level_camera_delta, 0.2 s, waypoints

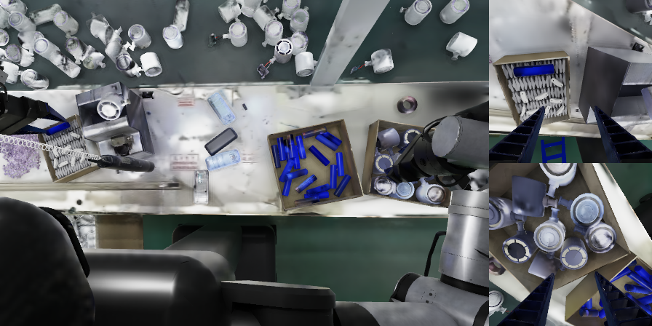R 332 741 74, 3 100 -2, -63 0 -78, 59. L -549 708 173, 21 98 4, 91 -21 35, 70. Camera 855, -6 99 10, 100 6 0

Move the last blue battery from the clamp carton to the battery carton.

R500500500501501500499 L457515504511498527501
